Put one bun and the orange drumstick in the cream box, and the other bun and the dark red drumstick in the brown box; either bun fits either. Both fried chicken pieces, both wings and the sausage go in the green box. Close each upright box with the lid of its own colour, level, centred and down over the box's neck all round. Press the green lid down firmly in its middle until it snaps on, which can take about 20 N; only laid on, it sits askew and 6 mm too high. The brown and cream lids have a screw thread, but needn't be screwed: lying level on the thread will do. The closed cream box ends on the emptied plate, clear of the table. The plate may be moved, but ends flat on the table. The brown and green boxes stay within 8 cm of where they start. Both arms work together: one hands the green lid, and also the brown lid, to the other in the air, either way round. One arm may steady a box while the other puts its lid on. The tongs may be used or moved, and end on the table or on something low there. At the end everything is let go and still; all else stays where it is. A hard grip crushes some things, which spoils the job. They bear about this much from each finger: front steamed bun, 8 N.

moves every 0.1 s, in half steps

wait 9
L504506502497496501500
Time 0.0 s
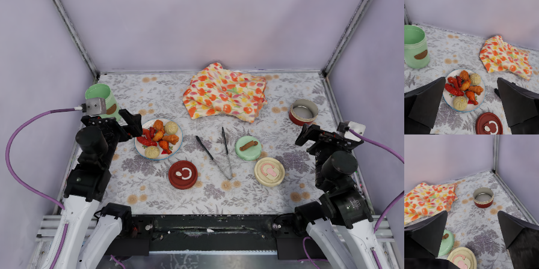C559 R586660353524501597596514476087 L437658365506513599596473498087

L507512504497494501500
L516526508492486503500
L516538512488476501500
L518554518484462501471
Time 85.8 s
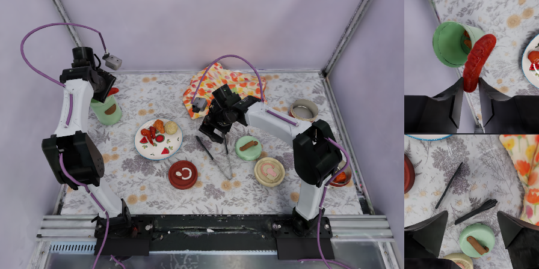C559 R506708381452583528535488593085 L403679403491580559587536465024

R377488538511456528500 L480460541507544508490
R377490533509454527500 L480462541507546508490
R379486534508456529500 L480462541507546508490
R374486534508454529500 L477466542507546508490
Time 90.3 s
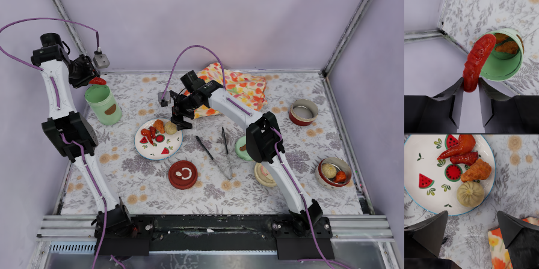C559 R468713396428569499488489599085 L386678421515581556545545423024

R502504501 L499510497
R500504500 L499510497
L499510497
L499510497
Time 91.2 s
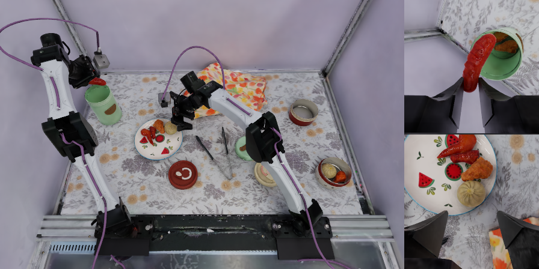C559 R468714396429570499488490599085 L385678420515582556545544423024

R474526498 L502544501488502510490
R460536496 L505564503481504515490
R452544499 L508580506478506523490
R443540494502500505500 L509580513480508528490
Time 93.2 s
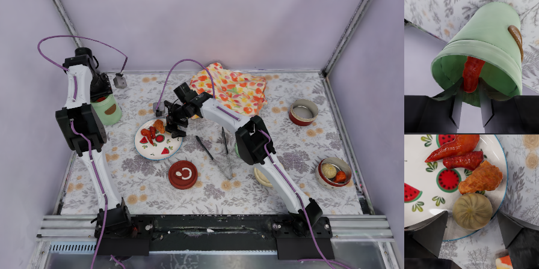C559 R461728396428570499489490599085 L385702419491594532533533412024

R495500496 L508526511496506503490
L506526510496506503490
L507522508
L505514504
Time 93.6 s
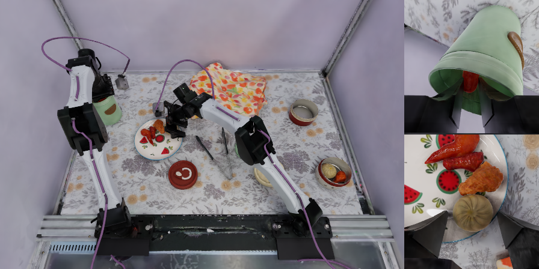C559 R461728396428570499489490599085 L386704420491595531531532411024

L502506501
hold
L502504496
L502504496
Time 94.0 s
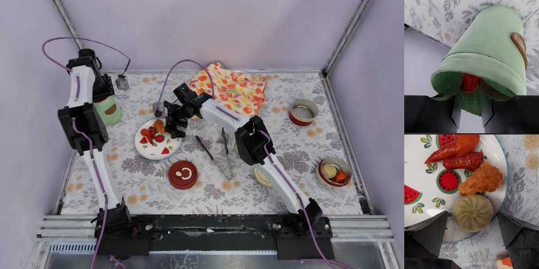C559 R461728396428570499489490599085 L386705421491594531530533411024

L503504495
L503504495
L503504495
L502502496
L502500496
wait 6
L501500498499498497514
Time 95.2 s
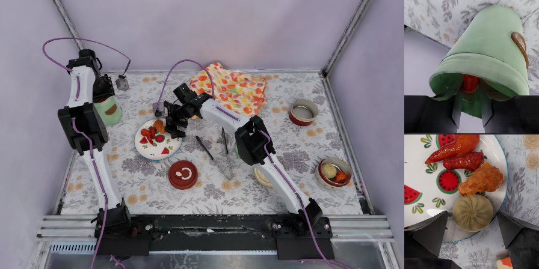C559 R461728396428570499489490599085 L386705420491595531531532410024

L501498498501500498507
L500498500501500498506
L500498500
R501500498500500500471 L499488502502500496500
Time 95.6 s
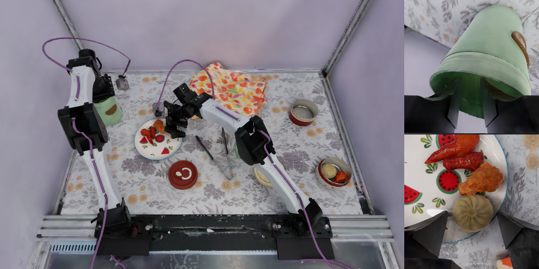C559 R461728396428570499489490599081 L386705420491595531531532410030

R499500497500500500471 L497476505505500494500
R502498496500498500479 L498448508513500486500
R503498495 L497424512523502480500
R503498495 L491404509531502473500
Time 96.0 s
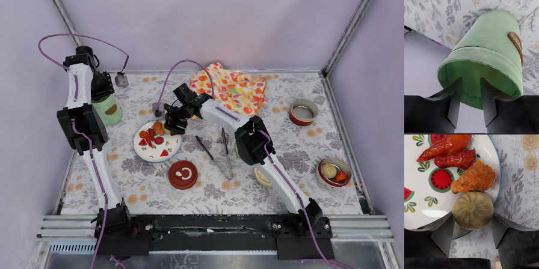C559 R460728396428569500489489599059 L387701420497594533532532411030

R503498495 L484388506537502469500
R503498495 L489392504535502475500
R503498495498500499492 L496380505537504478500
R503498495498500499492 L501368507541506480500
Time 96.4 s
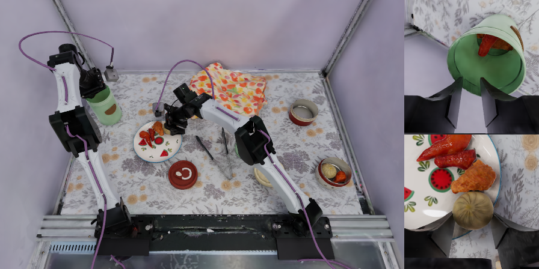C559 R460728396428569500489489599058 L385695420510591541538534414030

R501488498498500499493 L503370508539506484500
R497478501498500499494 L499378506537504487500
R492450503500502500494 L504396502530504493500
R484426510505504504494 L512412499526508497500
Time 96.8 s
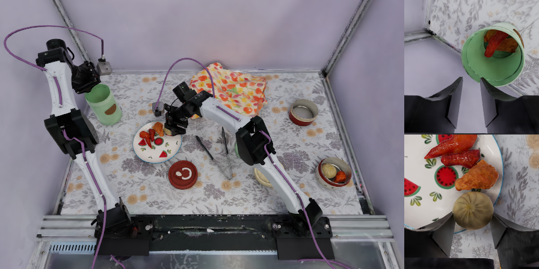C559 R461724394430571497488492599057 L385687420517586548540539417030

R485410517508508511504 L520408496524512501500
R496412522510514512500 L528402493525516503500
R506424525508518511500 L529404492524516505500
R523400536513522515500 L542404492524520505523
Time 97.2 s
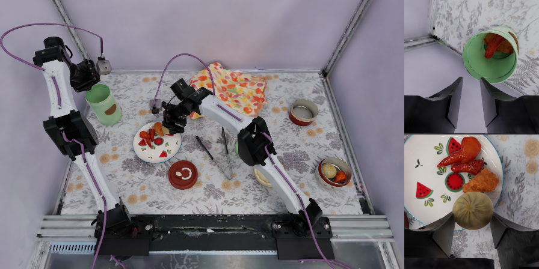C559 R461719391430571496489495599057 L387682419520584551536542417033

R534376548521528521500 L554408489524524505523
R537380556524528523500 L559420489520524505516
R546388569528530525500 L567438486516526503500
R558402586530532526500 L566450488514524503500
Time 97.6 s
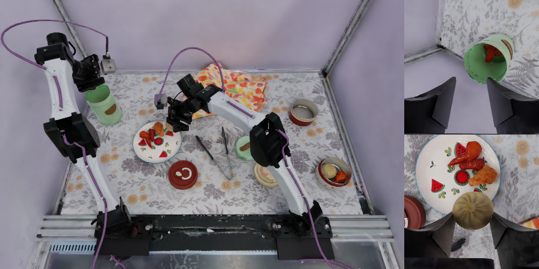C559 R468707388427569501495493600057 L395676417524583551527544414053

R565428585527532522500 L558460486513522502500
R572438584526532519500 L556466490513522502500
R573438582528532520500 L557470492513522502500
R579436581528532520500 L560478491510522503500
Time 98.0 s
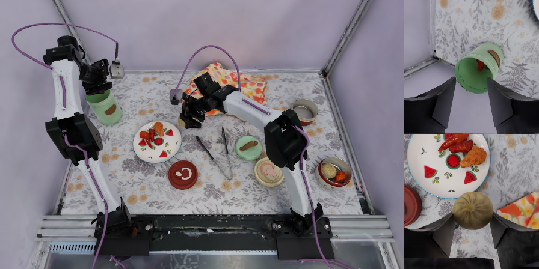C559 R481706391427567510505491599057 L404679414530585544519540410053

R554436575527526518500 L543470499514516503500
R557436579529526518500 L540472500514516503500
R561444576528528516500 L538478499513516502500
R582456569524530514500 L542486496510518503500
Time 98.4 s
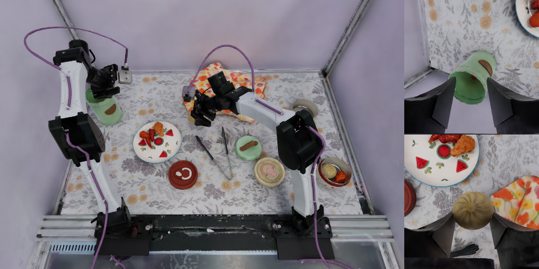C559 R490704393426565517513489599057 L411683412533587538512536407053

R565452572524528514500 L535478501513514502500
R568448575526528515500 L537482502511516501500
R571448574525528512500 L534486499510514503500
R579456567523528511500 L535492497508516502500
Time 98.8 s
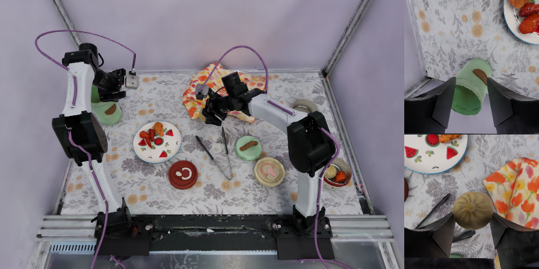C559 R501703395427564524521487597057 L417688410536588531505532405053

R590456571522530511500 L536502491504516502500
R595458571522530511500 L535502492504516502500
R596460569522530509500 L534508490502516501500
R568460562522524509500 L523498494504512502500
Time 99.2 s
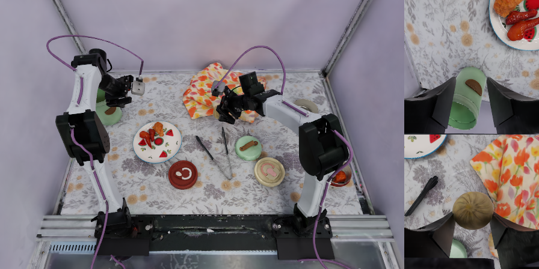C559 R515703398430563533532487594057 L422693407538590523498526403053

R569462560521522508500 L520504492502512501500
R574464558522522506500 L520510490499512502500
R592468558518524504500 L525524481495512502500
R604468560518528504500 L523534476490514502500
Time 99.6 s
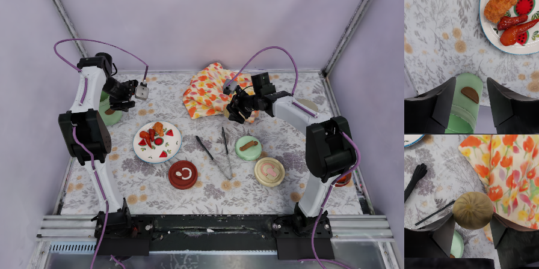C559 R526704400433564538540488591057 L426698404539590517493522403053

R604466560517526502500 L522538473489514504500
R602472552515524501500 L519540474489514504500
R574474545515516501500 L511530483492510503500
R576480539512516499500 L506532483491508505500
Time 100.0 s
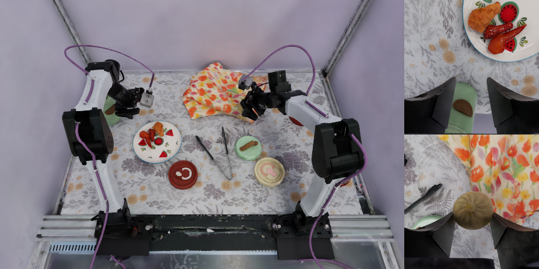C559 R539703404438564545549487586057 L429703400540591509487515402053

R582482538510518498500 L503536479491510505500
R599484539508520497500 L507550468485510504500
R588480538510520498500 L503544475488508503500
R587480536508518497500 L503538479491508505500
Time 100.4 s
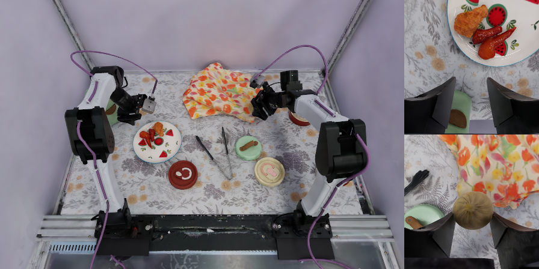C559 R551705405442567547556490582057 L431709396539592501483508402053

R587480536508518497500 L501532480491508505500
R595480537506520496500 L500534478491508505500
R608478544506522496500 L498526486494508504500
R611478545504522495500 L496524489496506503500
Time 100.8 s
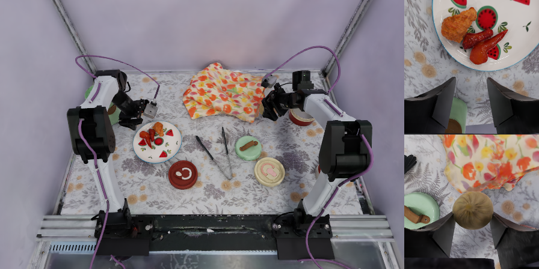C559 R562706404447570548563494578057 L431713392538592495480503402053

R611480550503522495500 L497518492498506504500
R585488546504516495500 L496514494
R585502539499516497500 L497508501
R592508534495518497500 L497504505
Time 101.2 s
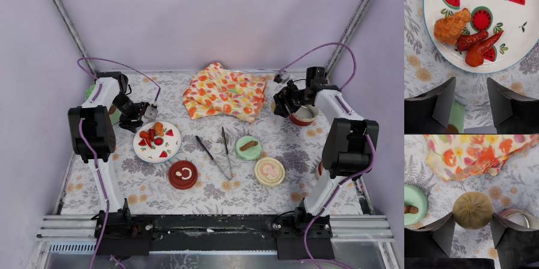C559 R573705406452572550568496573056 L431715391538592492479500402053

R609506537493520496500 L496502507
R594500539497518496500 L496502507
R594504535495518496500 L495502506
R592506529493516496500 L497502505
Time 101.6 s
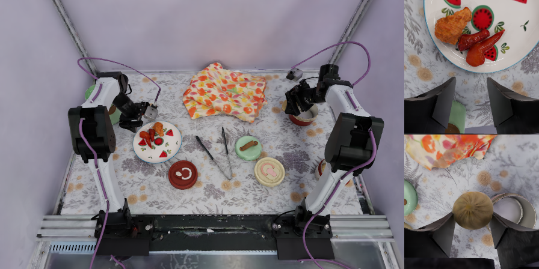C559 R585705407455575548574501567056 L431715391537592493478501402053

R600508533491518496500 L498502504
R588508530495516497500
R582510524493516496500
R572510522495512496500
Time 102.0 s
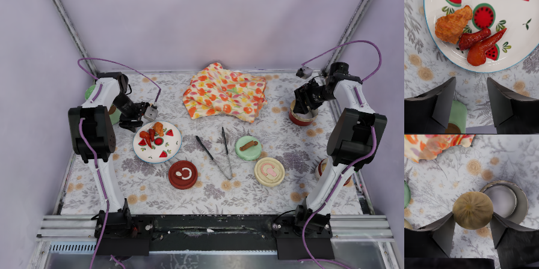C559 R594706408457578545578507562056 L431716392537593493478502403053

R572506526495512496500
R573508524498512495500
R568510524498512495500
R560510523499510493500
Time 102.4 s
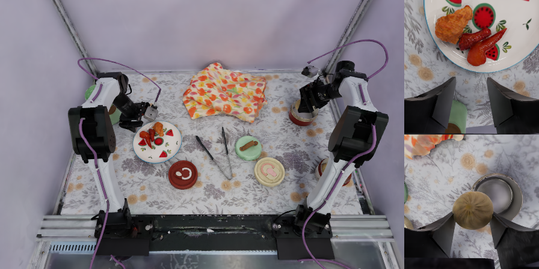C559 R599706408458580543580510559056 L431716392537593493478502403053

R557508525501510494500
R558508526502510492500
R561508525502510492500
R561510525502510492500
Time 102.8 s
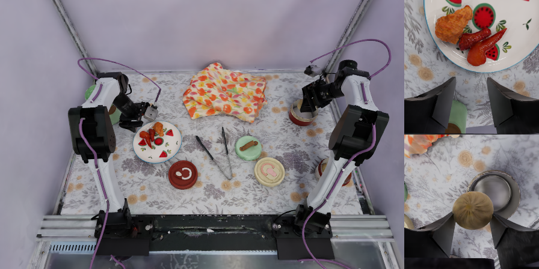C559 R600706408458580542581512558056 L431716392537593493478502403053

R555510524502510492500
R549510524504508491500
R546510525504508491500
R546508525507508490500
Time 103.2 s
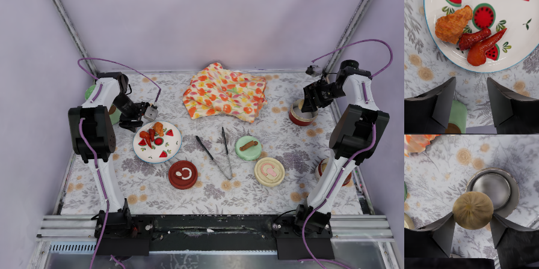C559 R602706408458581541581514557056 L431716392537593493478502403053

R545508526507508490500
R545508526507508490500
R541508526507506490500
R530504521506504492500
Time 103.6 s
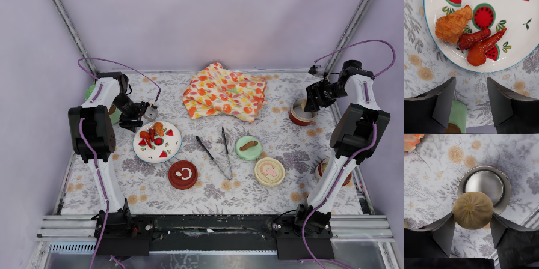C559 R606708409461582542583511555056 L431716392537593493478502403053

R514500516505502494500
R504496511
R499496506
R496496503
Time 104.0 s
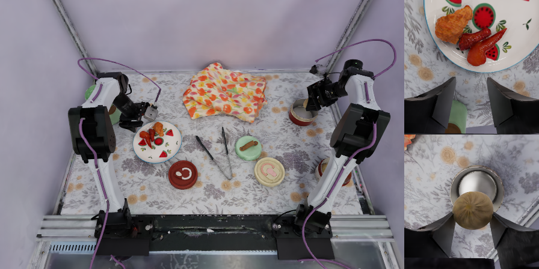C559 R608708411463582544584508554056 L431716392537593493478502403053

R496496500
R496496498
R496498498
hold
R496498498
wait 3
R487510522 L504504495
R473520547 L508508493
R471524550 L508508493
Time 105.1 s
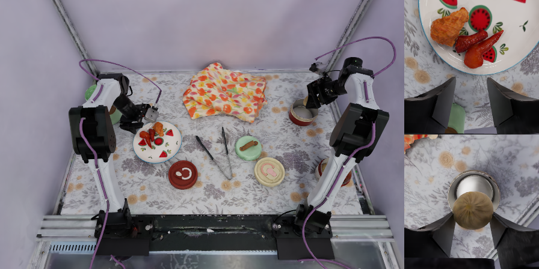C559 R607708415464581546583506555056 L432717390537592491477499403053

R470550539 L516510494
R478566518496502505500 L521512494507498499500
R489578514496504503500 L523510494507498499500
R488592512496504503500 L521504499509496500500
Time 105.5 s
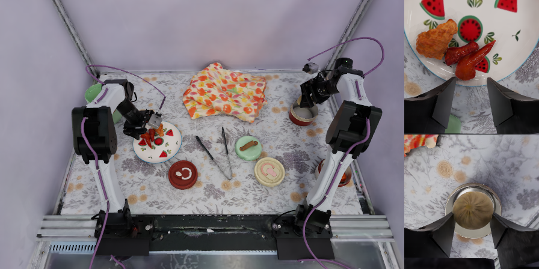C559 R604714419463581546583506556056 L435722386537592487475497403053

R485592508495504502500 L512492512512496499500
R483584507495504502500 L506488516510494498500
R486560506 L503484517510496498500
R488542505 L501484516509496500500
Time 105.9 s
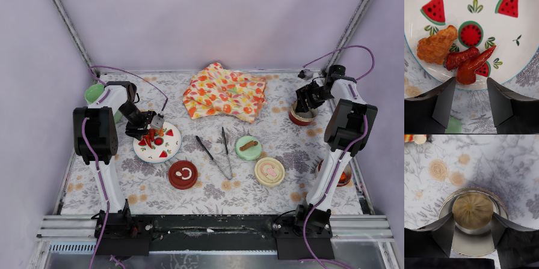C559 R603723420463581545583507556056 L436723386536592488475498403053

R490532502 L500486513507496499500
R490530497 L500486513507496499500
R489528495 L501498512507496499500
R487530494494502504500 L499512511507498499500
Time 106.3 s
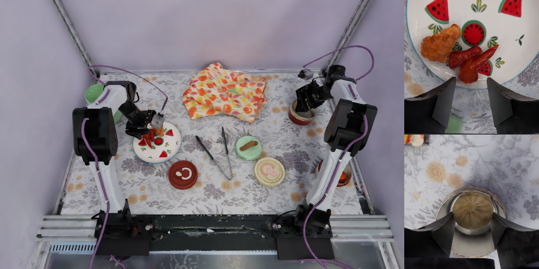C559 R604723421463581547583506555056 L436722387536593491476500403053

R487530494494502504500 L501532507
R490526493494502504500 L502548501
R492518494496502503514 L501546503
R495508497497500501507 L500542504
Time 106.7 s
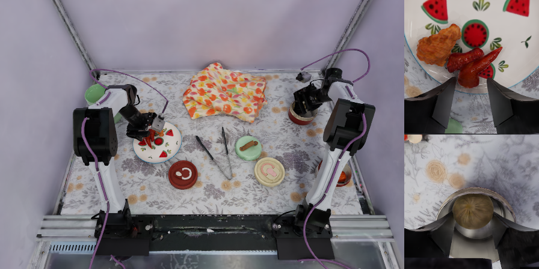C559 R602727420463581545583508554062 L436726387536593493477502403053

R500498500500500500505 L502532505
R503496499 L502528501
R504490500 L502526496494498499500
R505484503 L502524492492498498500
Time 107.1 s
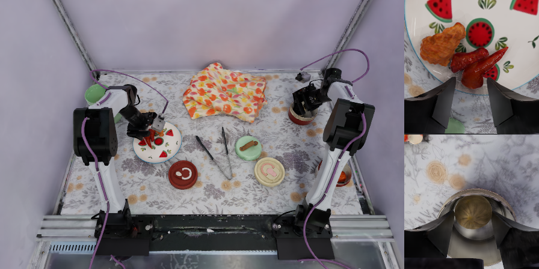C559 R602727420463581545583508555064 L436726388536593496477504403053

R508464502 L502524492492500498500
R512444503 L502524492492500498500
R512418497503500499500 L502522492494500499460
R511404487504500500500 L503512495496500498460
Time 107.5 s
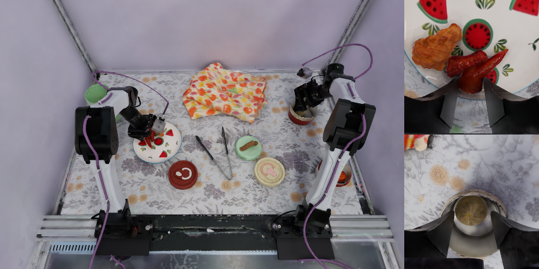C559 R602722421463581545583508555064 L436729387536593493477501403038

R507420481 L501502498498500499460
R487406476515502501500 L501498498501500498466
R473386478530504499500 L503498499501500498466
R451382474544506501500 L502496501500500500466
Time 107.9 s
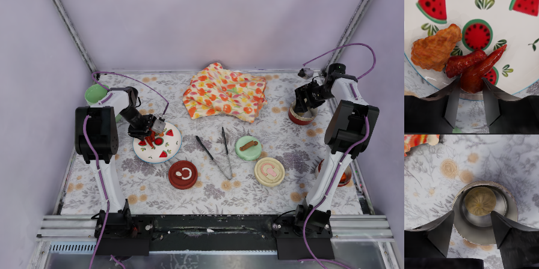C559 R600717415463581545584509553064 L436729387536593493477501403035

R436386485557506501500 L501494503
R445410504553504501500 L501494503
R438422514552504503500 L501480507
R438424517553506506500 L501468512
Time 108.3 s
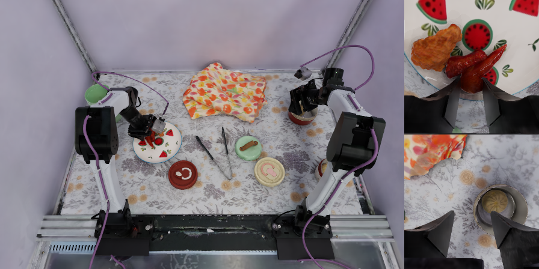C559 R590709410464571560586500552064 L436729387536593493477501403034

R443432508546506507500 L501462512
R436418504547506508500 L499444515504498500490
R437406511551506509500 L497430512504496500490
R442418505545508508500 L495426511506496501490
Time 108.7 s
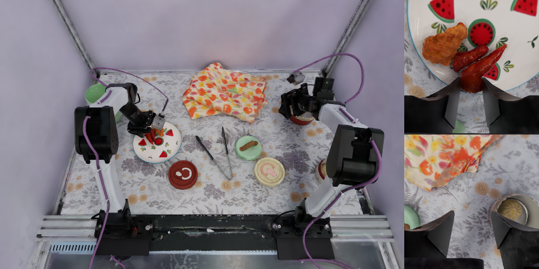C559 R580705408462561569586497550064 L436726389537593493477502403034

R437420501541508511500 L487408514513494502490
R437420502539510512500 L480394515518490504490
R431422495538510514500 L474378516522488504490
R453428501531510510500 L477392515522490506490
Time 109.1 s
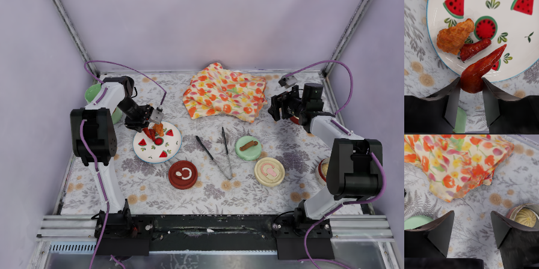C559 R567700404459549577587496549064 L435716391537593499480506402034

R451428501528510511500 L472392517523488507490
R449430500527512513500 L466394515522486509490
R432434489524512514500 L457386519526484510490
R448440492521510512500 L460396518523486511490
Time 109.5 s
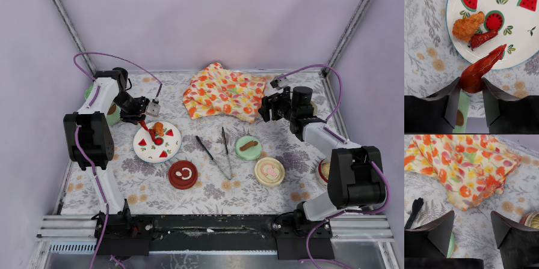C559 R556696401457543580588498548064 L433706394536593508485514402034

R451436496521510512473 L455394518525486512490
R452438494518514513473 L452394517522484513490
R437442487515514514480 L444388519523482516490
R447446490515510514500 L450402516522486515490
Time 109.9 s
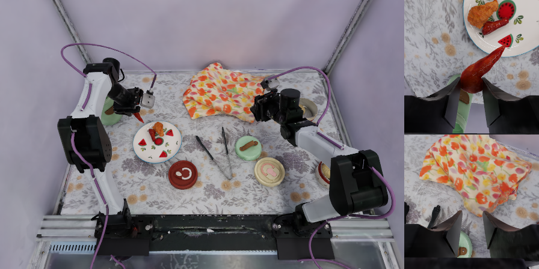C559 R544692398456539581588501547036 L428696398533593517490522403034

R453446492514512513500 L446402516522486515490
R456450494511514514500 L441402516519484516490
R444450491509514513500 L431394522521482517490
R427446486507510512500 L423402529523480518490
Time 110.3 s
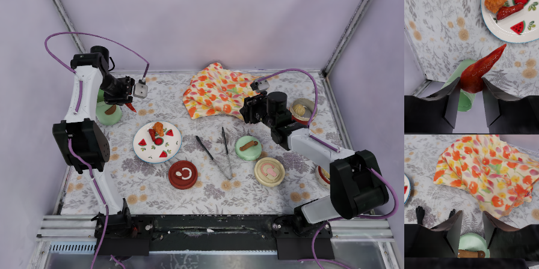C559 R534691395456538581589506546036 L422683402528592528495531405034

R428444492506514514500 L420428528516480517490
R428440496506516514500 L415452528510480516490
R454446507505516512500 L434468521505484513490
R454464507501516507500 L433474523505486513490
